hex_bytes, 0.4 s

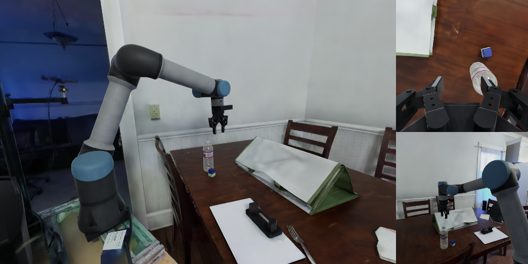R 119 224 990, 3 100 -2, -83 1 -56, 56. Camera 485, -1 22 98, 100 5 0

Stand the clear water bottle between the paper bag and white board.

7838D481A8037E07D4562
